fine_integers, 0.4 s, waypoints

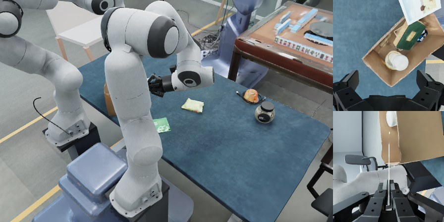R 271 16 226, -45 81 -37, 17 -34 -93, 3. L 333 248 315, 0 0 -100, -100 0 0, 85. Camera -364 -707 998, 53 49 -69, 68 -73 0
27072,1561,22615,-19120,-4786,3449,264,33305,24796,31533,-22196,22185,1,8498

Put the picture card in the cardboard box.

32007,12890,22029,-18475,-5971,4262,0,33306,24797,31533,-22196,22185,1,8500
